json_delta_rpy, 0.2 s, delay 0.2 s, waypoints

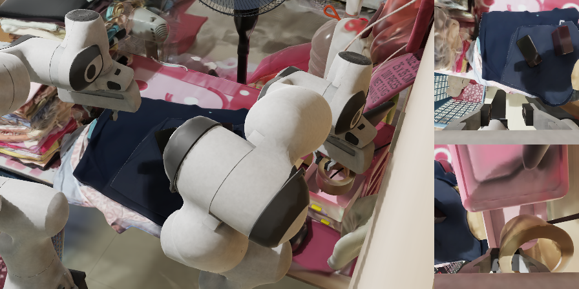R 305 -400 296, -12 7 -99, -50 -87 0, 14. L 329 151 320, -1 0 -100, 0 -100 0, 41. Camera -580 -341 1228, 68 15 -72, 22 -98 0

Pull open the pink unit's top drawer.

{"right": {"position": {"x": 1.0, "y": -0.1, "z": -6.4}, "rotation": {"roll": -0.2, "pitch": -0.2, "yaw": 0.1}, "grip": 0.09}, "left": {"position": {"x": 1.4, "y": -0.5, "z": 0.9}, "rotation": {"roll": 0.0, "pitch": -0.3, "yaw": -0.3}, "grip": 0.56}}
